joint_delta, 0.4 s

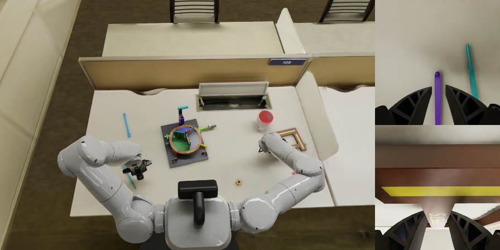R joints -1 -26 -42 -80 -28 29 58, 416 -595 17, 16 -69 -70, 98 20 2, 24. L joints -52 -58 91 -126 2 -12 -24, 279 276 56, -1 1 -100, -35 94 1, 29. Camera -106 45 1272, 48 -3 -87, -4 -100 1

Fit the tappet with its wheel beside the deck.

R500500500500500500500476 L537501491507515529507495
